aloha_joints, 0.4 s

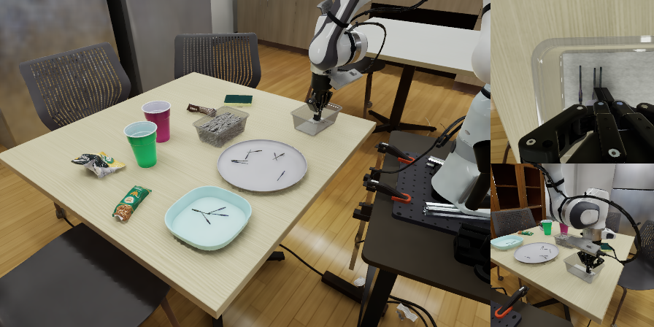R joints -34 31 -1 -129 1 160 -18, 436 -300 25, 0 0 -100, 33 94 0, 3. Camera 215 790 583, 35 -74 -58, -91 -42 -1
[-0.593, 0.536, -0.014, -2.258, 0.013, 2.800, -0.310, 0.03]

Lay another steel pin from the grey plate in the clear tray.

[-0.584, 0.532, -0.021, -2.259, 0.002, 2.794, -0.306, 0.21]
